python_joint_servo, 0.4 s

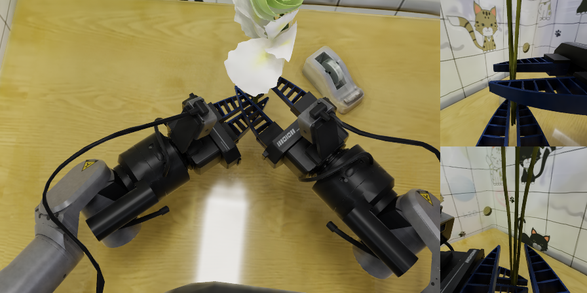R joints -15 -28 34 -84 23 -22 -45, 452 1 197, 66 75 0, 75 -66 1, 36. L joints -15 19 -29 -71 -31 -28 43, 450 -13 146, 66 -75 -3, -75 -66 5, 8. Camera 128 7 920, 30 4 -95, 12 -99 0
right.servo_j([-0.256, -0.491, 0.591, -1.472, 0.401, -0.377, -0.780])
right.gripper.move(0.036)
left.servo_j([-0.255, 0.323, -0.507, -1.237, -0.532, -0.490, 0.758])
left.gripper.move(0.008)

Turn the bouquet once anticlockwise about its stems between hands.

right.servo_j([-0.216, -0.396, 0.545, -1.474, 0.414, -0.307, -0.837])
right.gripper.move(0.035)
left.servo_j([-0.221, 0.253, -0.455, -1.241, -0.532, -0.433, 0.817])
left.gripper.move(0.000)
